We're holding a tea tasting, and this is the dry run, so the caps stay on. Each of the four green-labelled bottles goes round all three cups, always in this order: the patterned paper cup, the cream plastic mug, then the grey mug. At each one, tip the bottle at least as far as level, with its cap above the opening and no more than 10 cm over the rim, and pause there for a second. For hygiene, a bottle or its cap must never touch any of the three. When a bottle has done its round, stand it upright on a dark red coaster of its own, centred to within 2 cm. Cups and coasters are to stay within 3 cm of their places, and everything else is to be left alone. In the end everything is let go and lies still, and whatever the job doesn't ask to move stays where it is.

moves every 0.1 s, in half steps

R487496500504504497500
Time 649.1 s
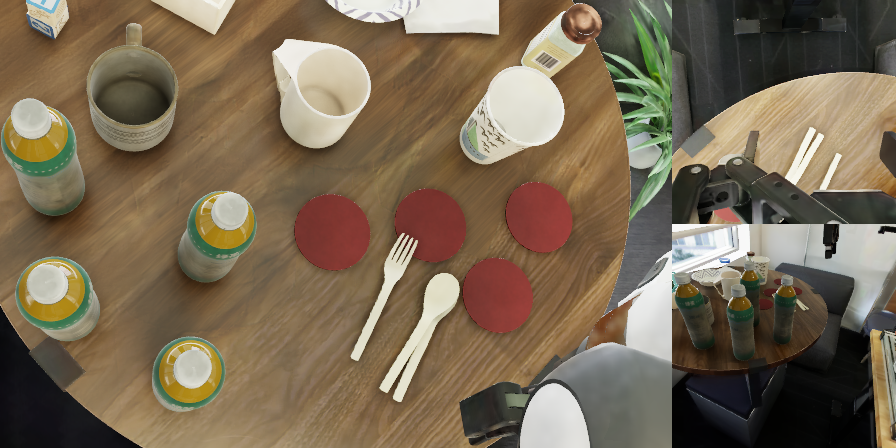C571 R580663244495597476400494498089e562572144

R475492502509506495500
R437480503518516489500
R405468504529524485500
R375456499541532479500
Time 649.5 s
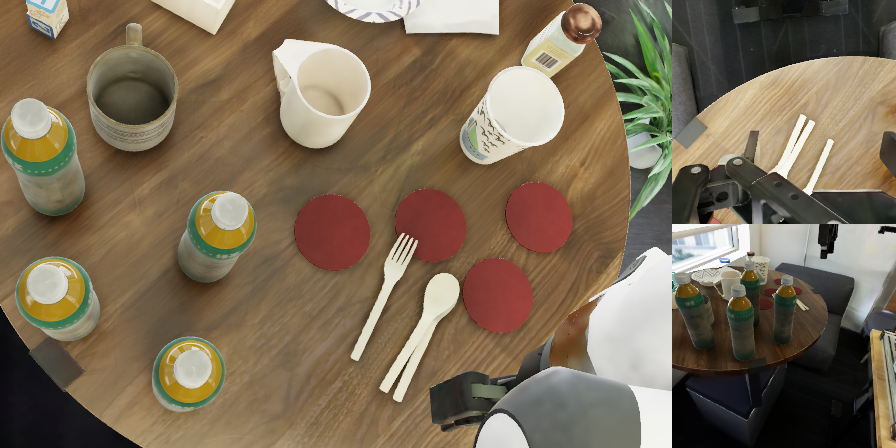C571 R572661247498599484400499505089e561572140

R362450493549536476500
R363452487551538475500
R372458482554538474500
R381468484555536473500
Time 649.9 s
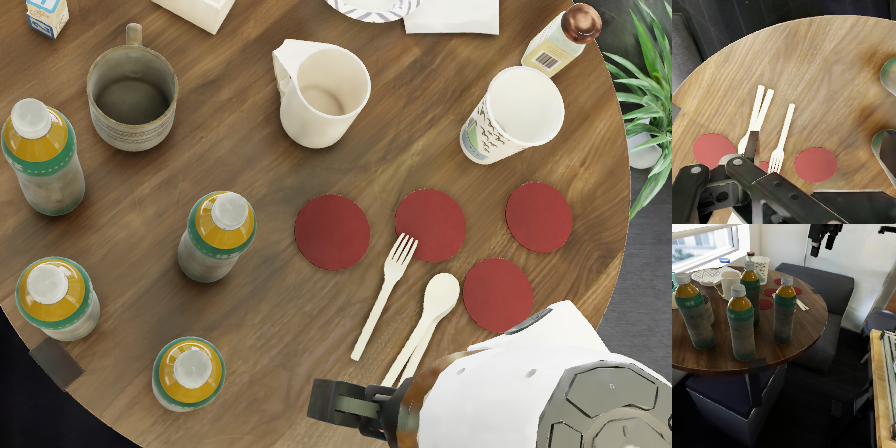C571 R548654248508599507403507523089e557574125

R389478488555536473500
R394490490554534474500
R397500494555534477500
R403514499554532479500
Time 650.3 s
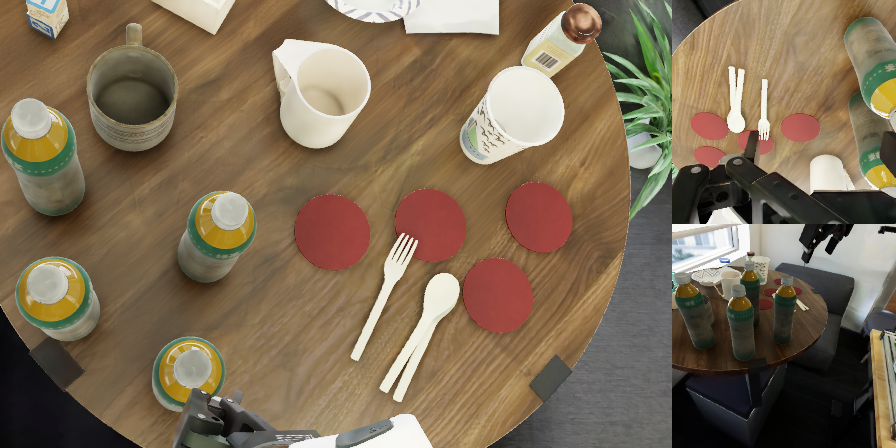C571 R529653247523593530409509541089e552577114

R411524502554530479500
R420540507551528480500
R425552509551526482500
R439558513544520485500
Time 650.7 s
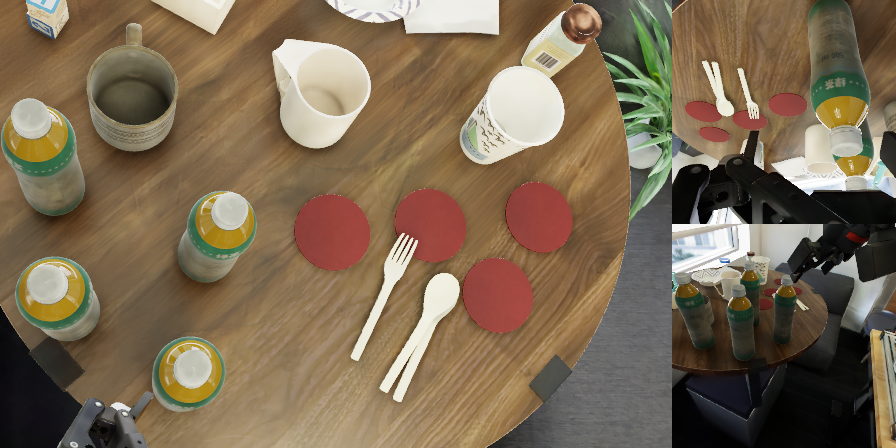C571 R515658246535582546415506553089e544579111

R447562515539516487500
R466550517528512491500
R476538518522508495500
R490520517514506498500
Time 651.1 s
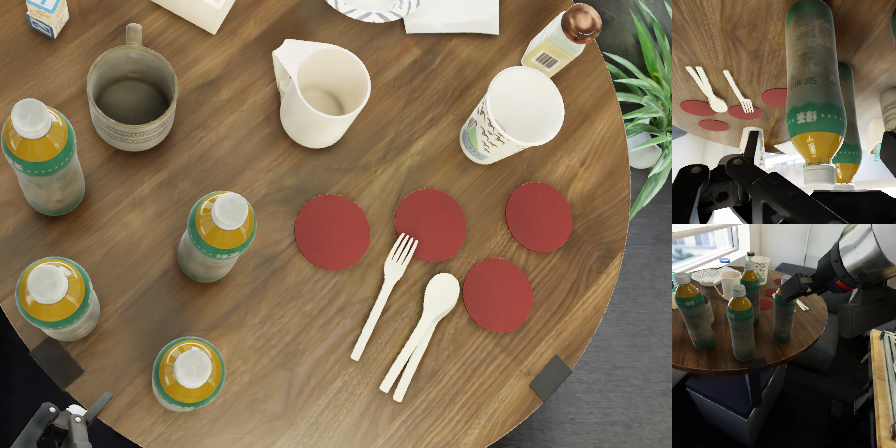C571 R507667247543571556419502559089e535581112

R498508514507502499500
R500500513
R499498511
R499498511
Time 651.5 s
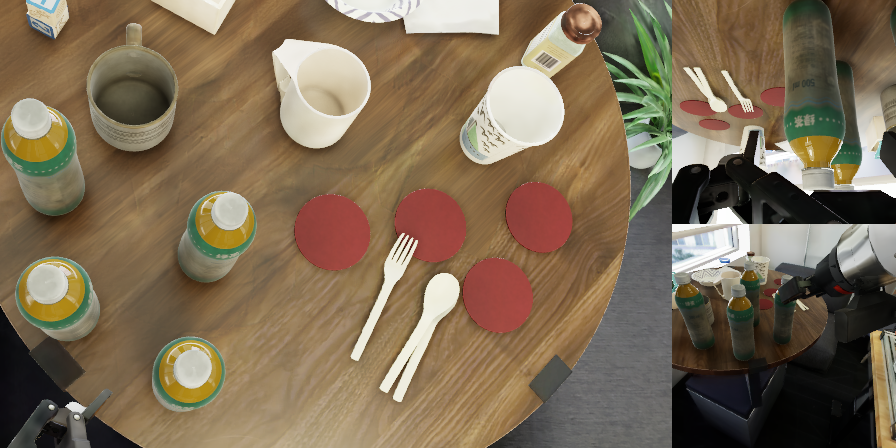C571 R507668247543570557420501560089e533581112

R499498511
R500500509
R499500506
R496500503
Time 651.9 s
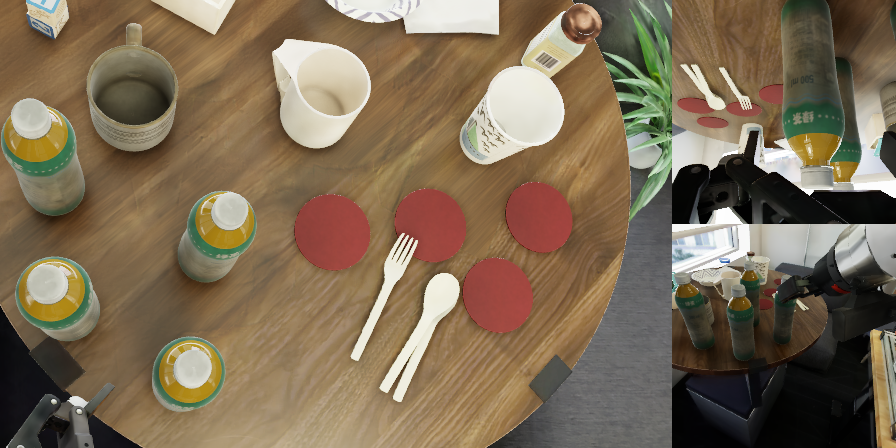C571 R507668248543570557420500560089e533581113

R496500503
R496498500
R497498501
hold
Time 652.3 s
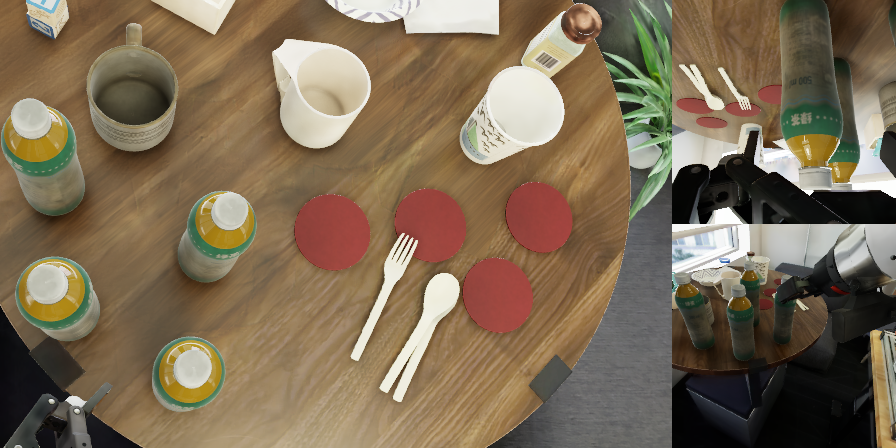C571 R507668248543569558420500560089e533581113

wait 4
R506508507500502500500
R510516516
R525538536500504500500
R535560552499504502500
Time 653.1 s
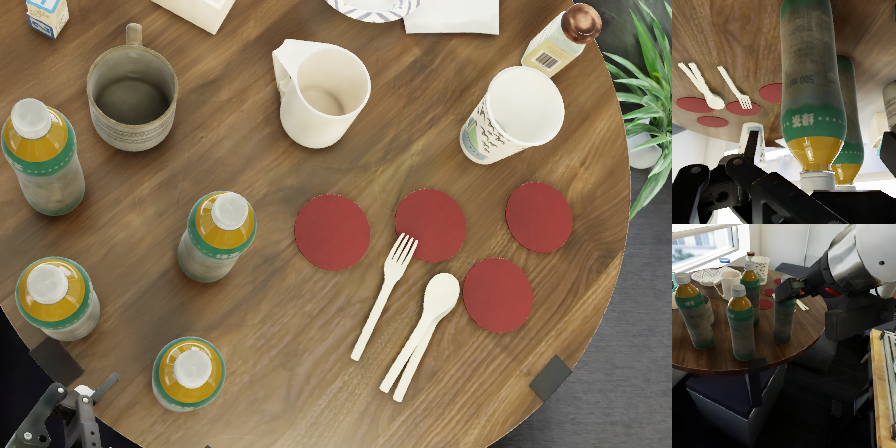C571 R508669250544569558420500560089e532581115

R538568555
R536568550
R525554536
R515538525
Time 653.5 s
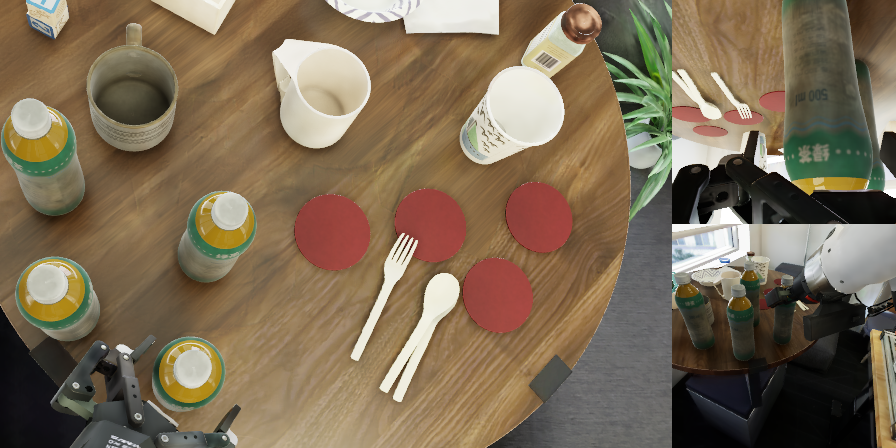C571 R515679259545570556421501562089e528579126

R505522513
R497508505
R496502500
hold
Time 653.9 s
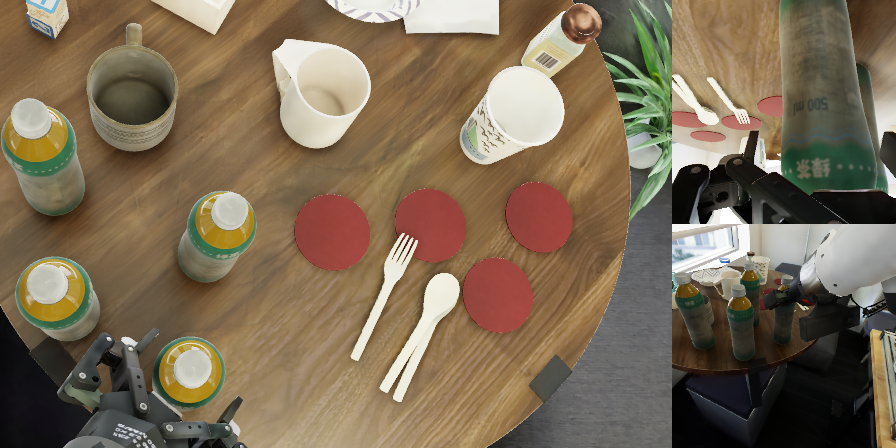C571 R515681260544570556421500562089e528579129

hold
hold
hold
hold
R503500499501500498460
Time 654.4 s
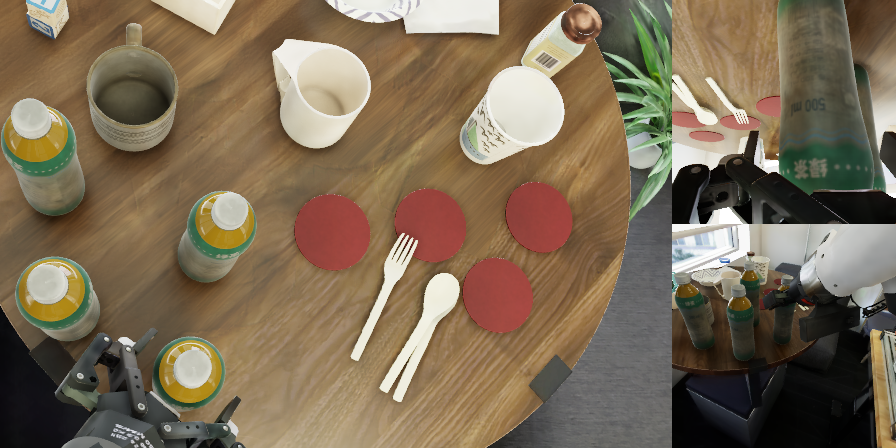C571 R515681260544570556421500562087e528579129

R503500499501500498460
R503500499501502498460
R503500499501502498460
R504500500501502498460
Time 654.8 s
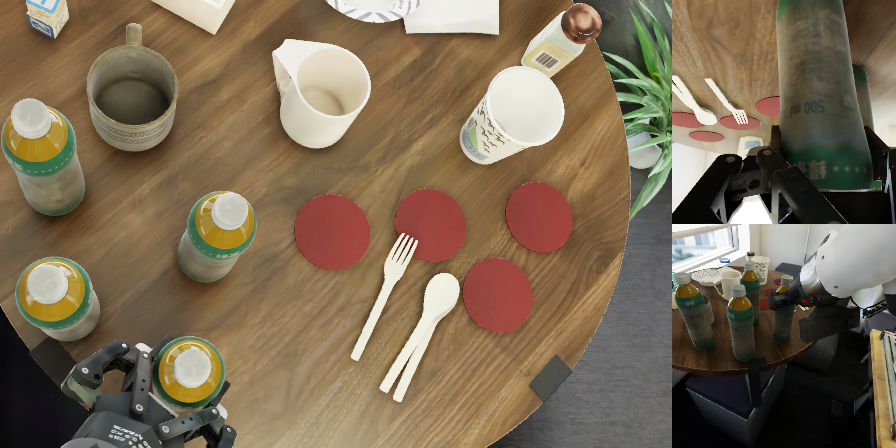C571 R515681260544570556421500562060e528579129

R504500500501502498460
R504500500500502500460
R504500500500500500460
R504500500
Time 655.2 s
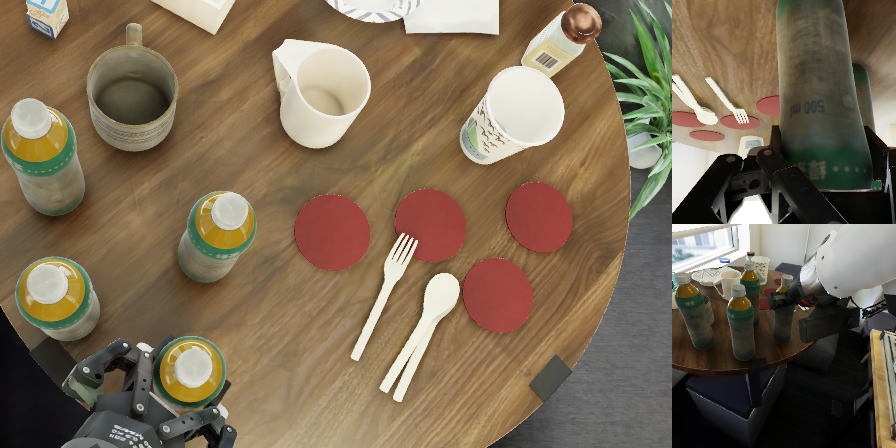C571 R515681260544570556421500562060e528579128

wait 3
R503484499
R503470499
R501428498
R497392496
R498382495497500501490
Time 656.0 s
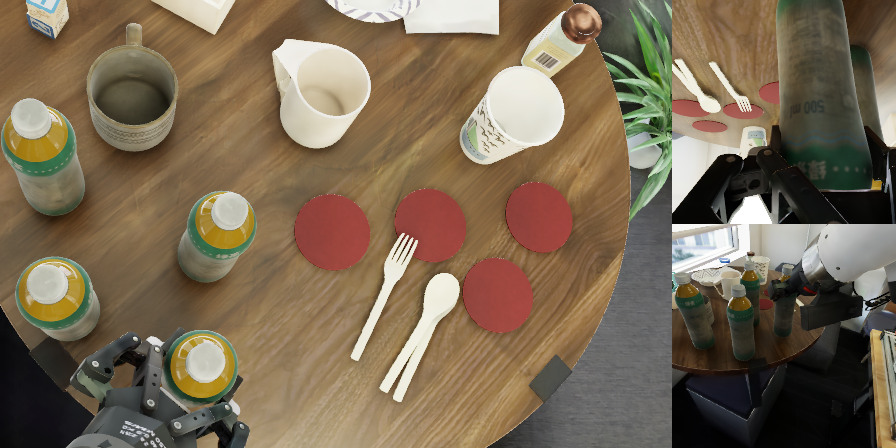C571 R517673261545569557422499562060e530579125

R497384496
R525412507489508508490
R551436517482514516490
R591466536471524528490
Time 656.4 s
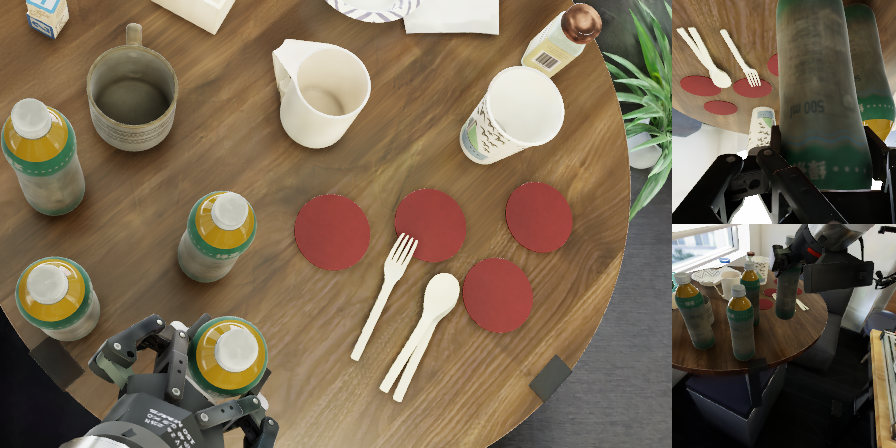C571 R520661262545571554424498565060e533579121

R617486552463530538490
R628506566457534549490
R630518581457534555490
R620526594458534562490
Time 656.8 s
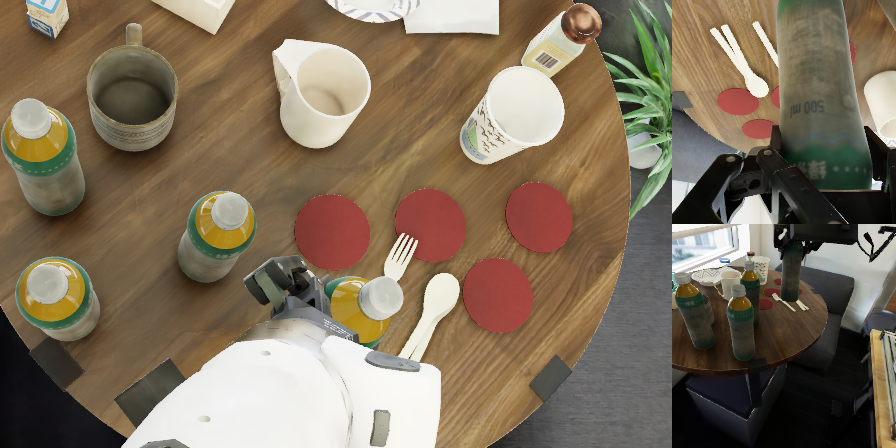C571 R545659270538587532441496580060e541575134

R612528601461532565490
R595528608465532570490
R583526616470530574490
R565524625476528579490
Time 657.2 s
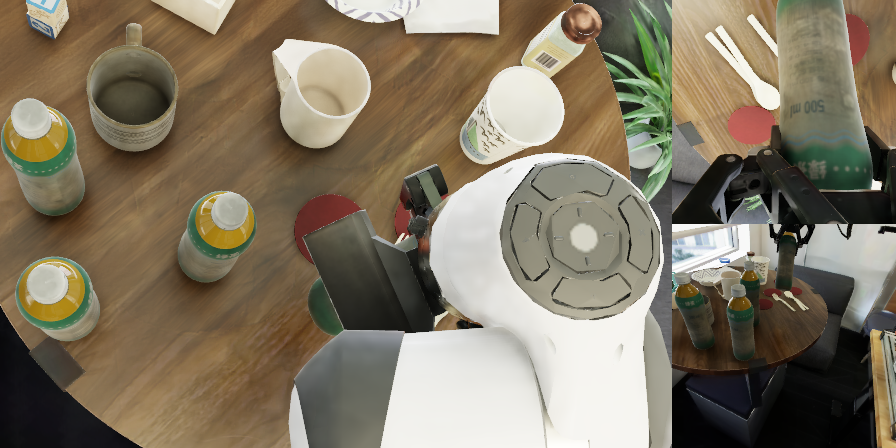C571 R565662282513598514460492591060e555574155

R551520632483528583490
R536518636491526586490
R526516638495524586490
R514514639500524586490
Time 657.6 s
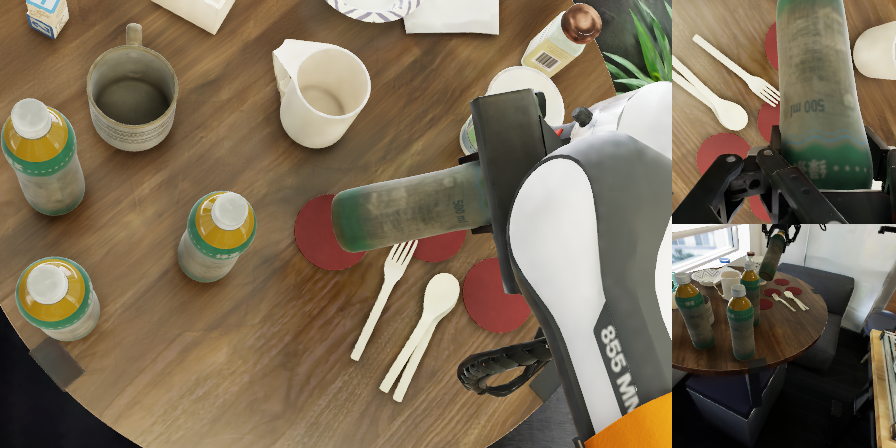C571 R574665299476596512481484597060e570581174

R509510641503524588490
R505508641506524587490
R507506640508524587490
R506506629508520581490
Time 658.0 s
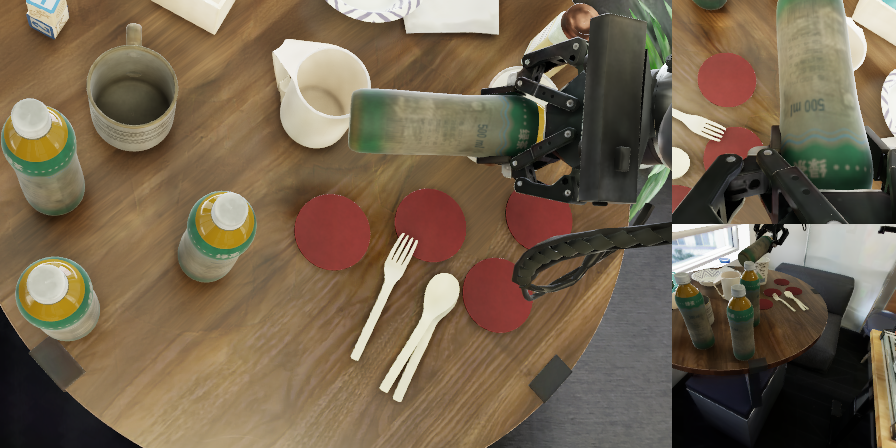C571 R578668316444580521505478597060e584593187

R504504619509518575490
R500498595508512559490
R494492574507508547490
R486486549505502531490
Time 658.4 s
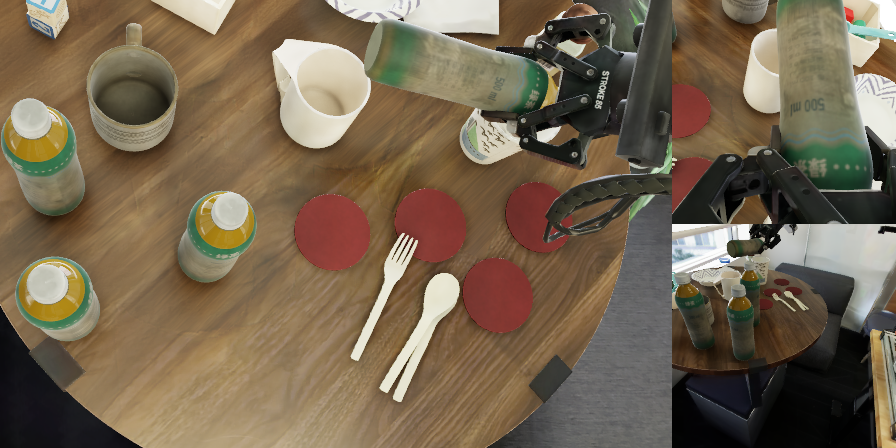C571 R581670327429564528518478596060e593605195

R480482533503500521490
R477480520502498514490
R478482514501498512490
R478484510501498512490
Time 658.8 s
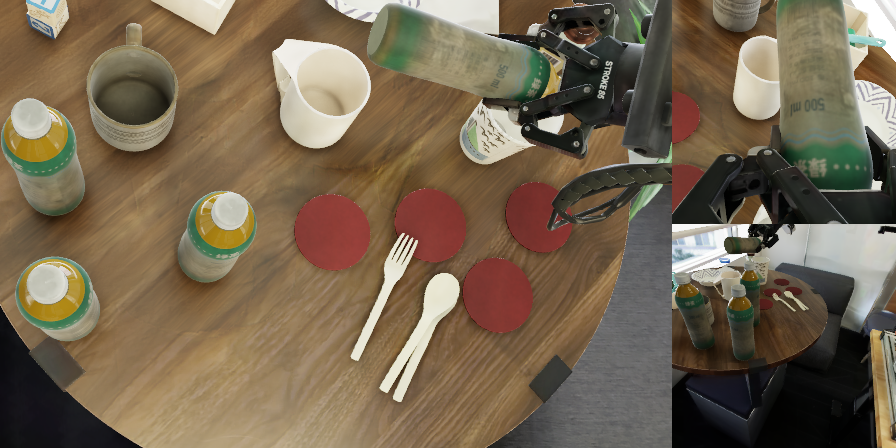C571 R581669330426561530519477595060e594608197

R479490508499498513490
R483494508499500511490
R489500508499500506490
R495502506
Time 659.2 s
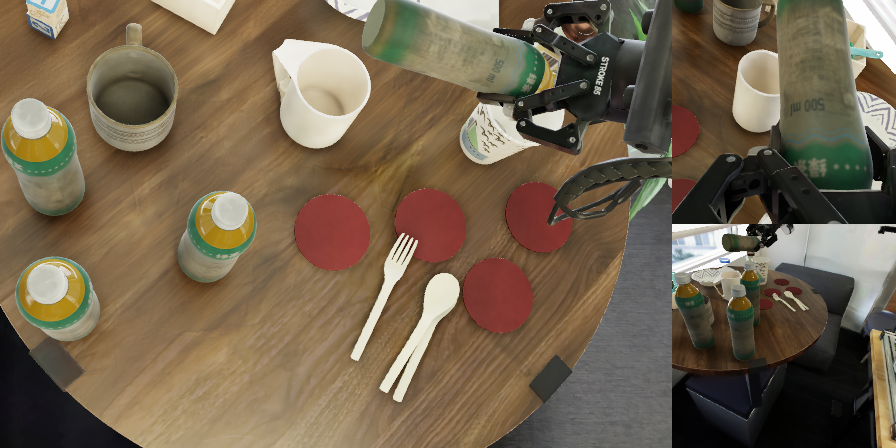C571 R579668331423557529520478595060e595609198

R496500503
hold
hold
hold
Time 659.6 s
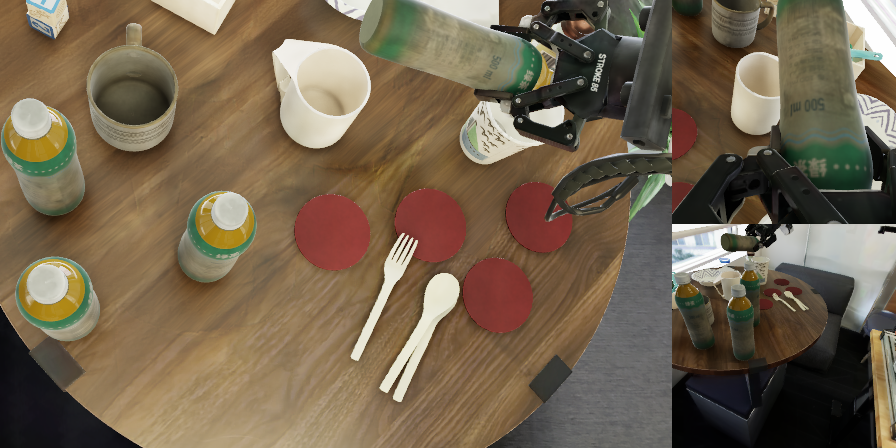C571 R579668331423556529520478595060e595610199

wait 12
R485500500497500501490
R471502502495500502490
R429504506488500503490
R393504512482500505490
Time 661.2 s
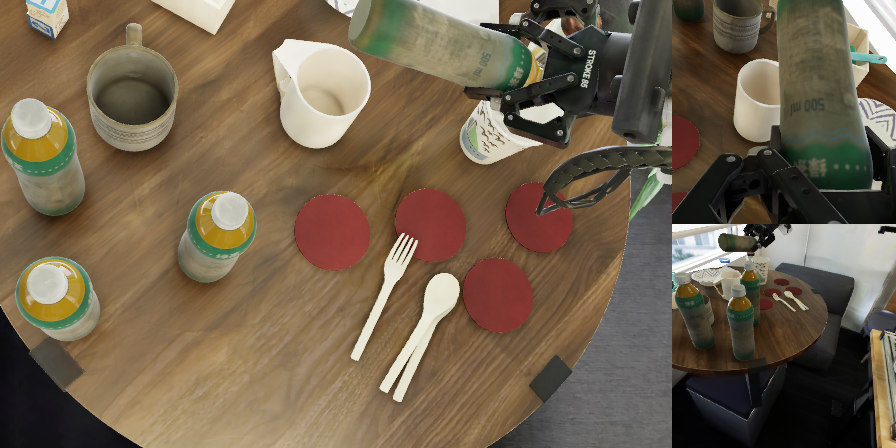C571 R574668332422557527520481596060e593610199

R356508514475502506490
R338510517473502505490
R333512517471506504490
R337516519473508505490
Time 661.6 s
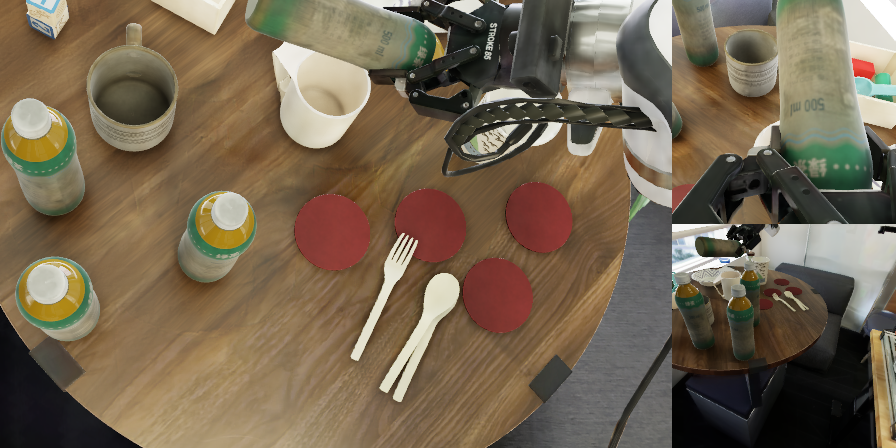C571 R552668333420557519519494598060e586610203

R357516517476508504490
R376516515478508505490
R416514514485508504490
R446512517489508504490
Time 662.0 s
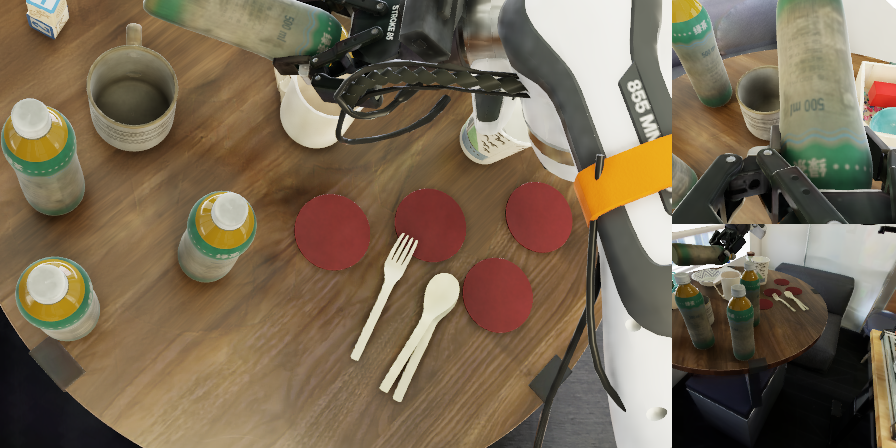C571 R529669333420558513521508598060e578610206

R476512518496508505490
R494510517498506504490
R500510518501506503490
R501510516501506503490
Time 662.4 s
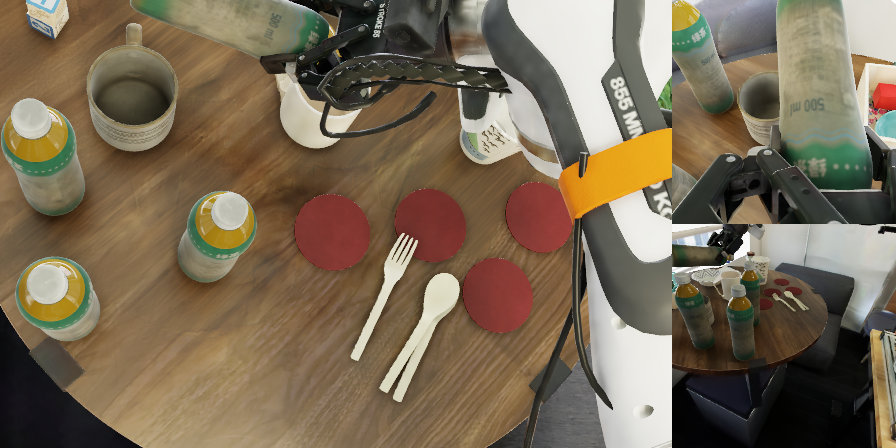C571 R527670333420558512522510597060e577610206

R499508517
R497508516
R497508512
R496506509
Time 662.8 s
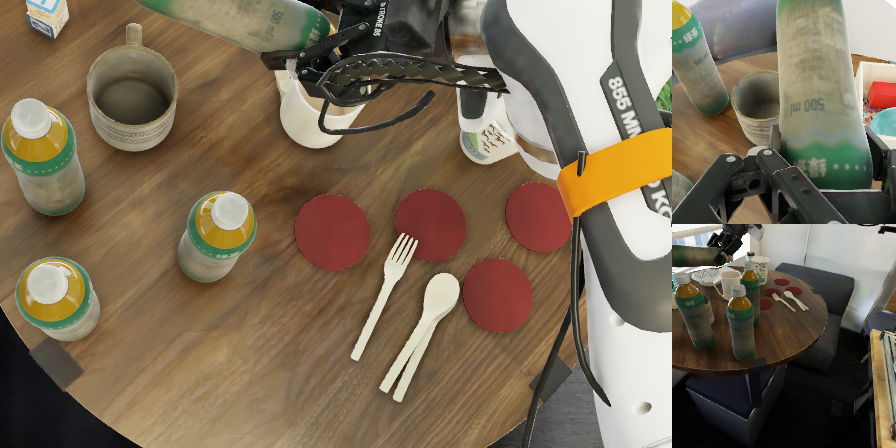C571 R527671334419558514524510597060e577611207

R495502506
R496498505
R496496503
R499496502
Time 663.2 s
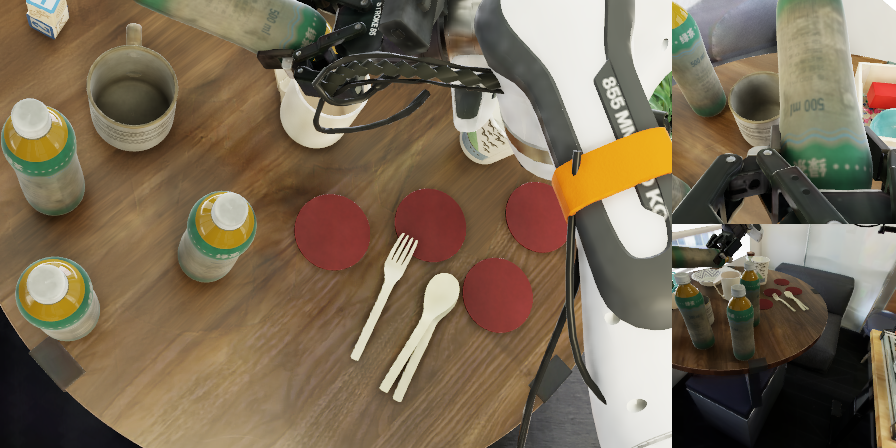C571 R527671335419557515524510597060e577611207

R502496501
R502496501
R504498502
R504498502
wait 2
R489502499
R474502499496500503490
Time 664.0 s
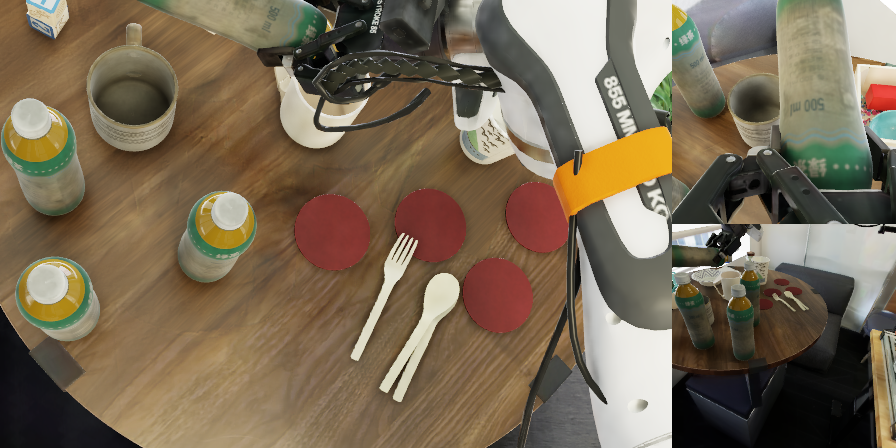C571 R527671335419557515524509597060e577611207

R436506501491500505490
R399510504485504504490
R362514506481506507490
R339516509480508506490
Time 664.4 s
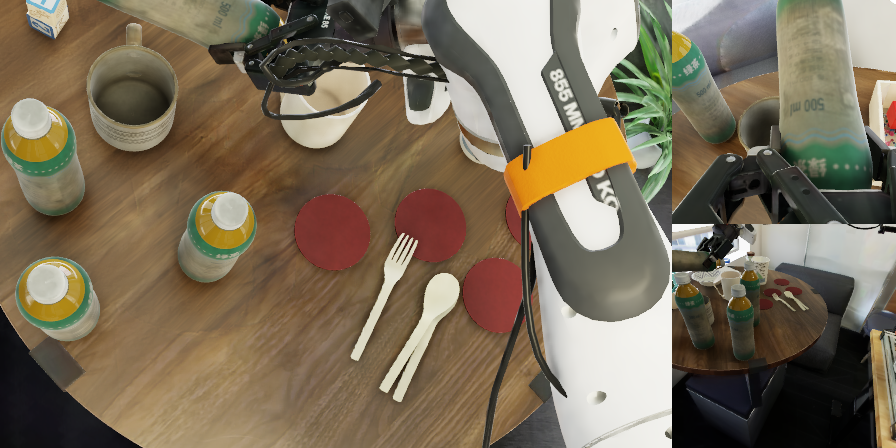C571 R513672335418555512525517595060e572613209

R332516505477508507490
R335516504475510506490
R358514502478510505490
R379510499479510503490
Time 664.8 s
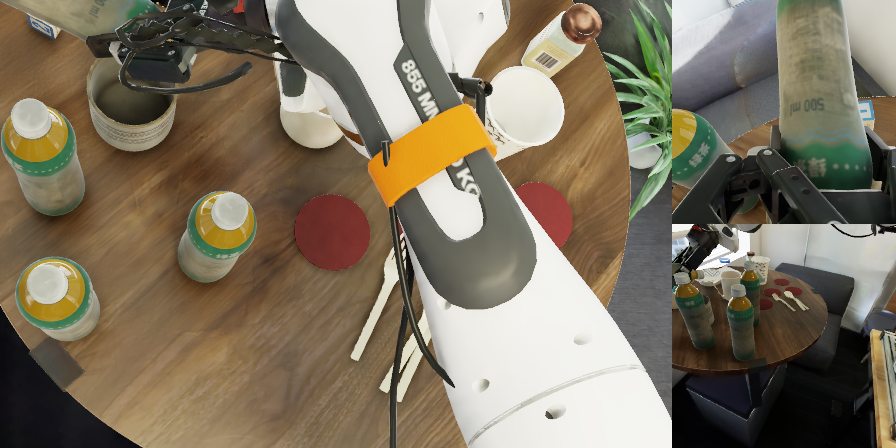C571 R487674334416554508527529592060e563616212

R417506499484508501490
R445504499489506499490
R476502504494504499490
R493502506
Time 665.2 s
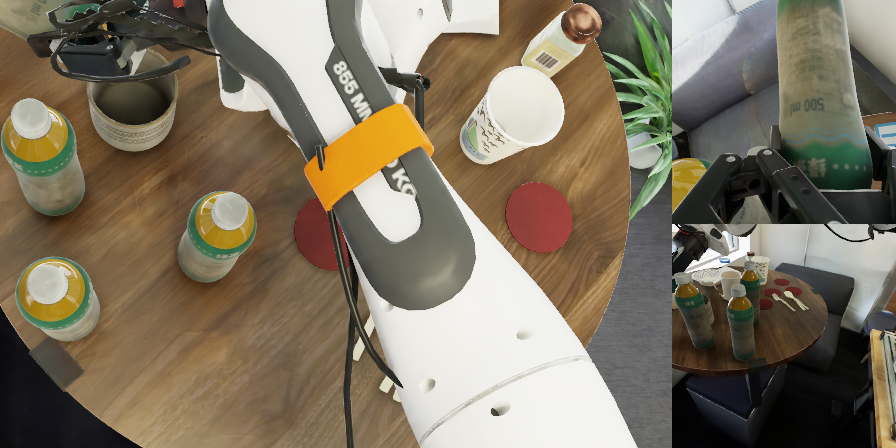C571 R478674333416554507529534589060e559617213

R501502507
R500504504
R499504502
hold
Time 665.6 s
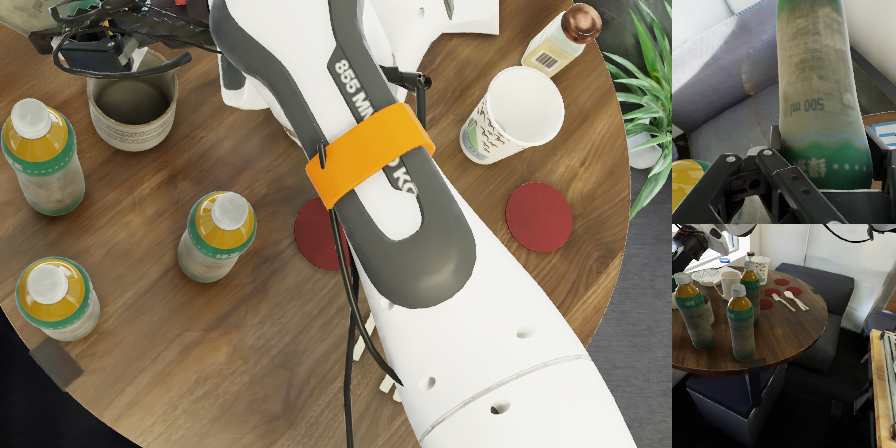C571 R478674333416554507530534589060e559618213

hold
hold
hold
hold
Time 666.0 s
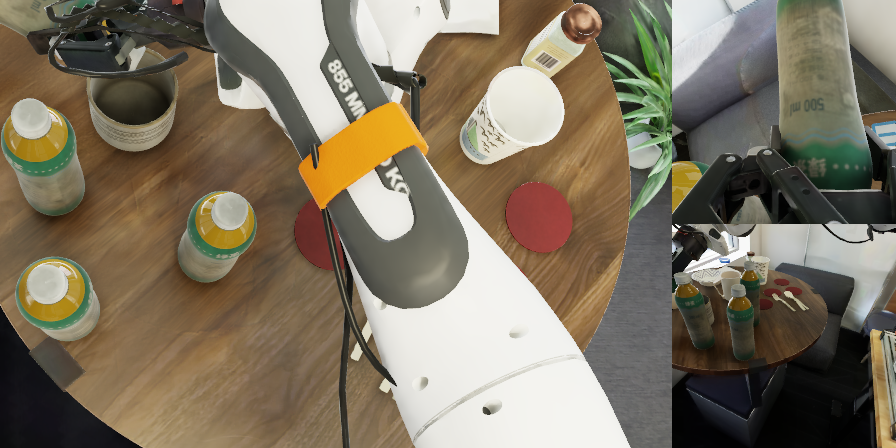C571 R478675334416554507530534589060e558618213

hold
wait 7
R517496497500498496490
R532492497502498492490
R576484489502494481490
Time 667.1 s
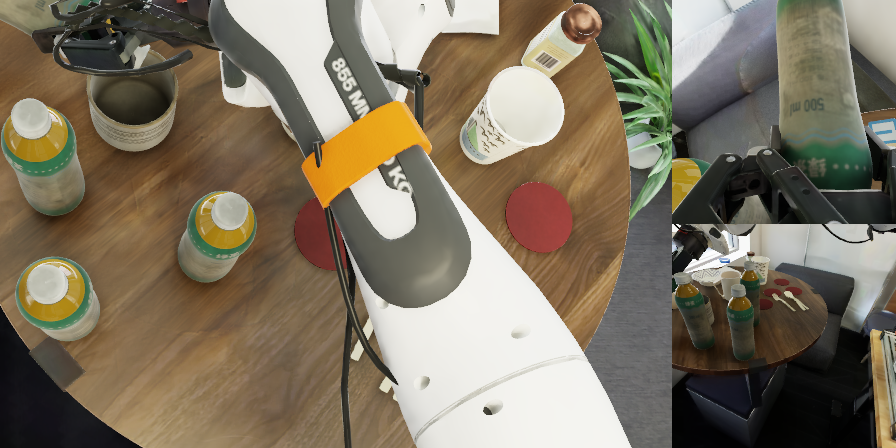C571 R480674334417555507530534589060e558617213

R614478478504492473490
R650470462503488461490
R672464448501488456490
R678466431498488453490
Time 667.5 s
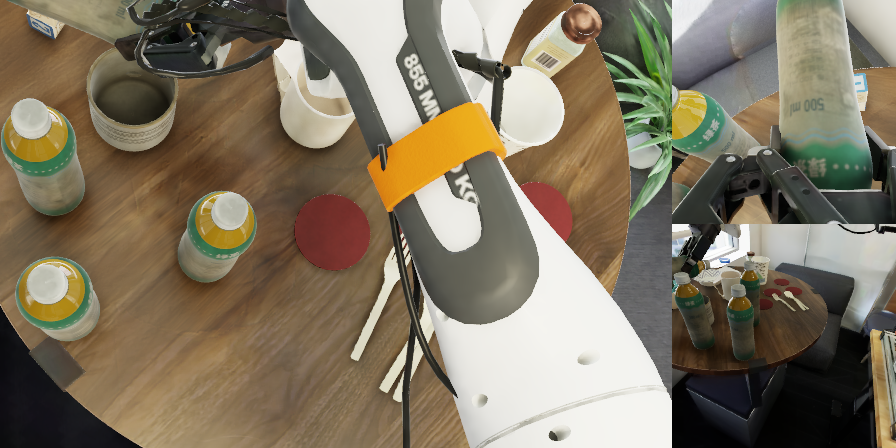C571 R500670332426567504531528591060e562612210

R677470419496488452490
R671478408494490451490
R668482400492490450490
R666484395491488447490
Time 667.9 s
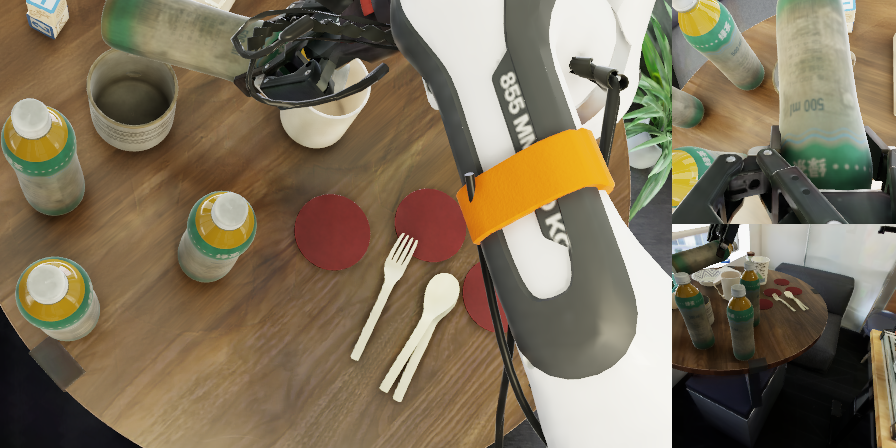C571 R522664324440580500532524592060e566604204

R667484393491488447490
R667484393491486447490
R667486393490486447490
R668488395490484447490
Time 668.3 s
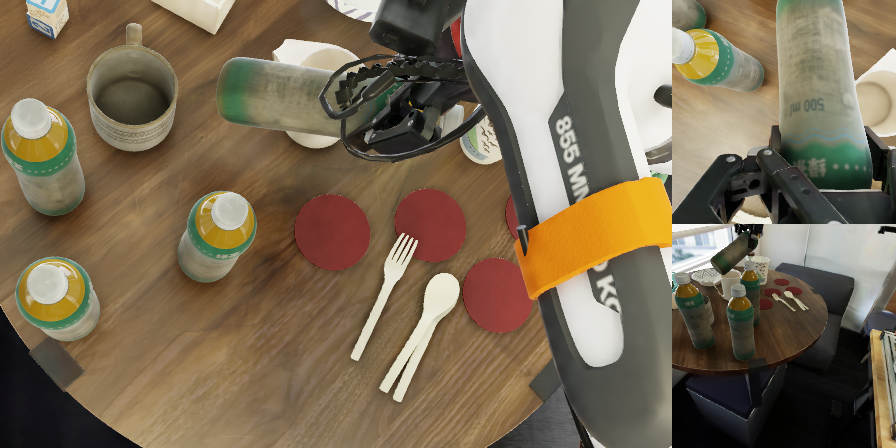C571 R550660310465593493535520592060e567595195

R667490397489484444490
R668494406490482442490
R667496412489480438490
R664502429489478433490
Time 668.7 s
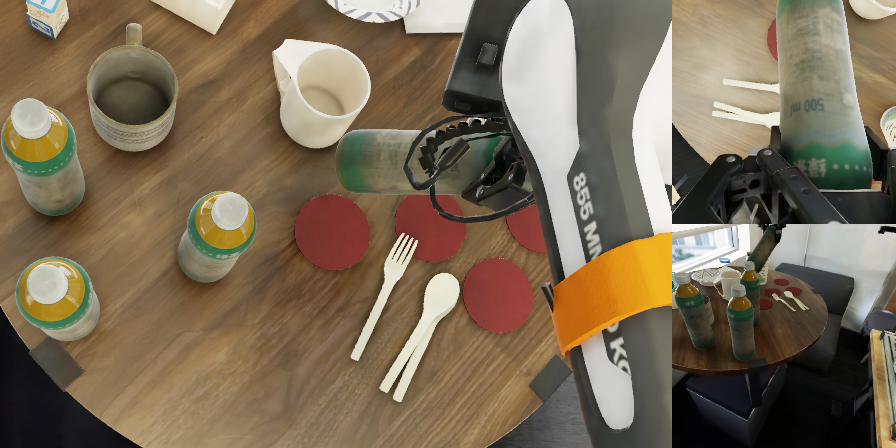C571 R575658299493599487536515592060e566590190

R660508442488476431490
R649516464489474429490
R642524485490470427490
R629536512493468426490
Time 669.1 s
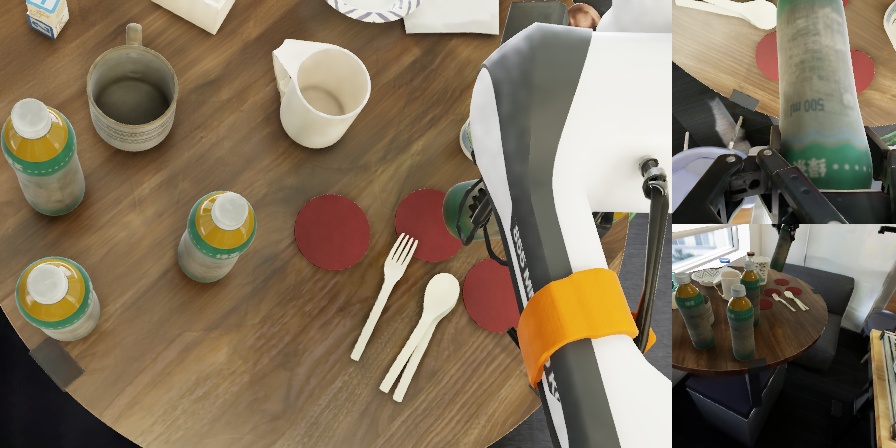C571 R596659295525595482533509594060e565588188

R620546532493466426490
R601560547495468429490
R588572557496470434490
R563578549497474450490
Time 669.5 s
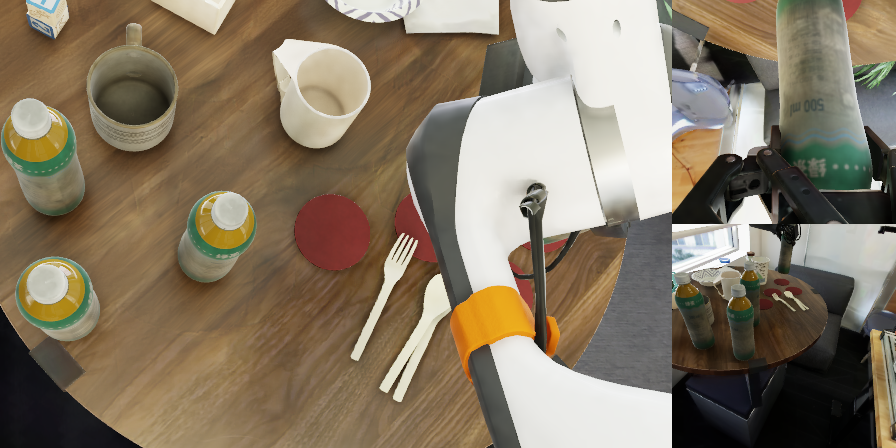C571 R614667300561578485522501597060e562592192

R544580538496480465490
R526564525497484479490
R515546516497486488490
R508524511498488490490
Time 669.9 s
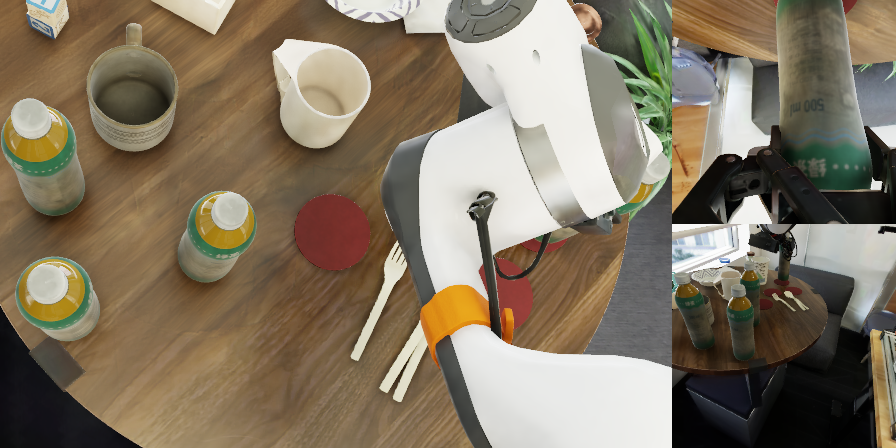C571 R618677303569571486519500598060e562596197

R503510508499488493490
R501504507498488495490
R501502507498488495490
R502504505498488495490
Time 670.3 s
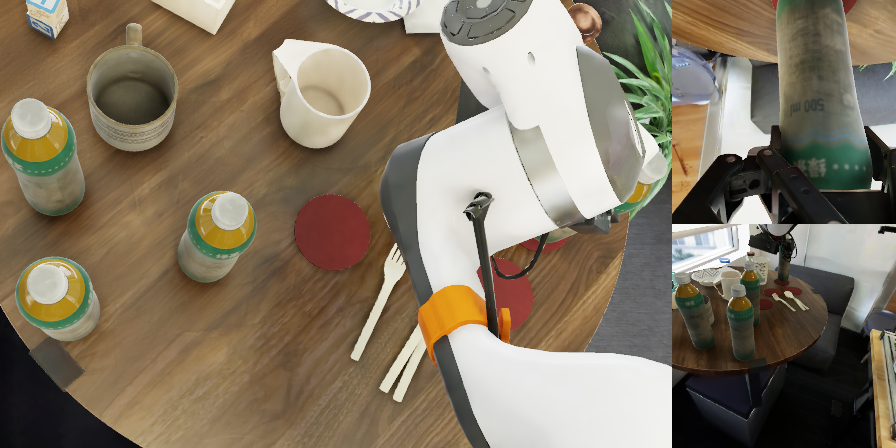C571 R618677303569571487519500598060e562596198

R502504505498488495490
R501504503497490496490
R501502498498494499490
hold
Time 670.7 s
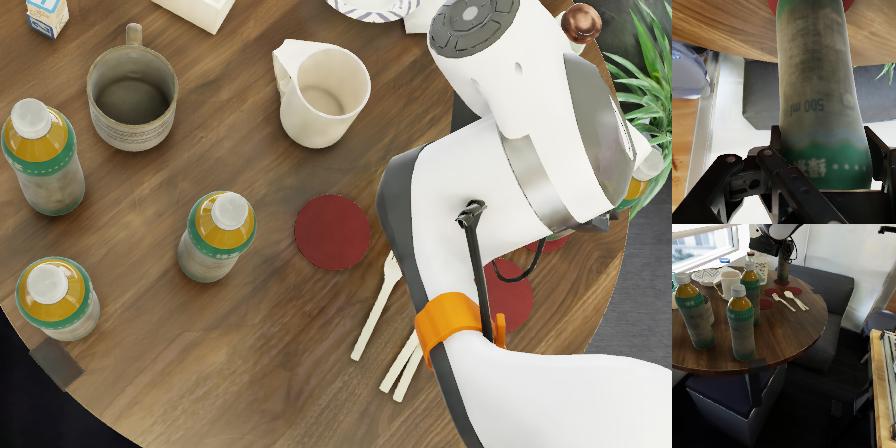C571 R618678305571569489515500599060e561596198

R500494496
R500494496
R499494497
hold
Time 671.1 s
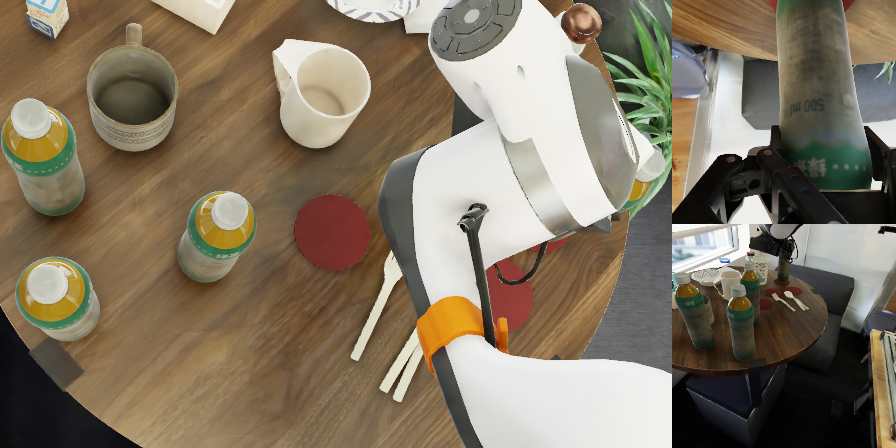C571 R618678304571569490515500599060e561595197

hold
hold
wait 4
R499512502
R499522502
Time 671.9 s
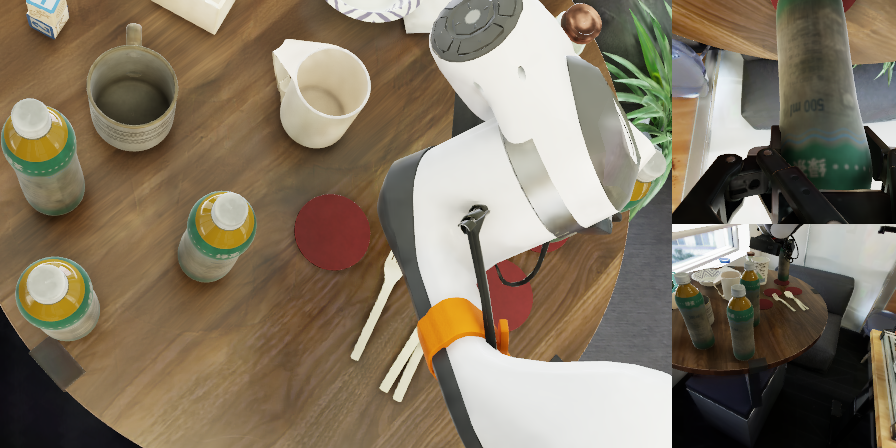C571 R618678304571569490514500599060e561595197

R499524502
R501526503
R503520504
R502514505
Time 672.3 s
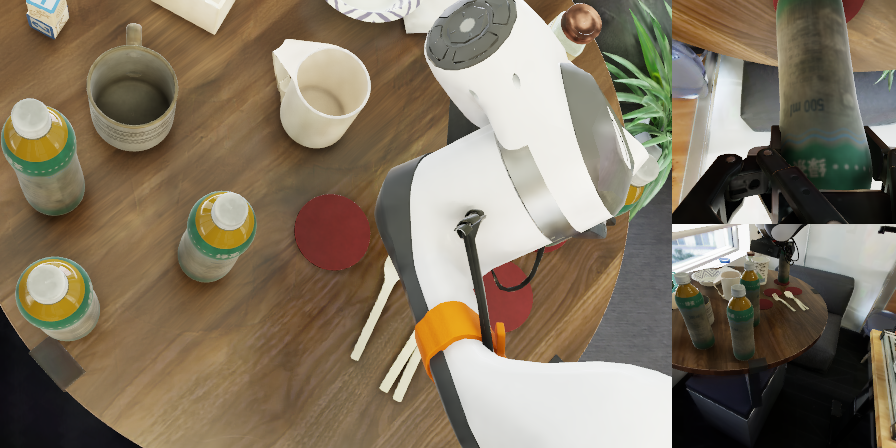C571 R618680303571570490513501599060e561595197

R504510506
R504508506
R504508506
R504508506
R502508505
R502506505
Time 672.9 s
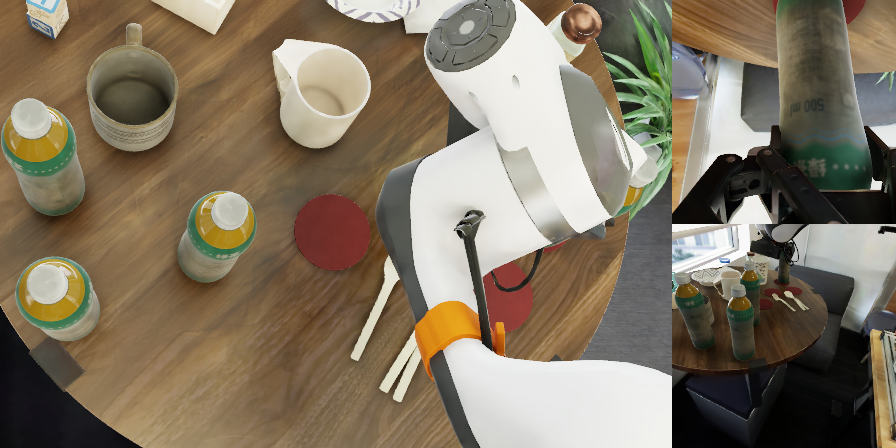C571 R618681303571570490514501599060e561596197

R502504505
R502502505
R502502505
R500502504
